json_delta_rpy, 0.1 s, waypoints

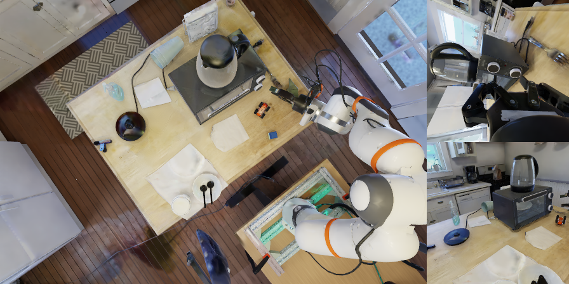R 541 -239 130, 90 34 -27, -15 -33 -93, 66. Camera 493 142 1126, 3 -3 -100, -62 -78 1

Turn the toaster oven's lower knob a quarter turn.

{"arm": {"position": {"x": -5.6, "y": 0.8, "z": 6.4}, "rotation": {"roll": -0.9, "pitch": 0.1, "yaw": -0.5}}}
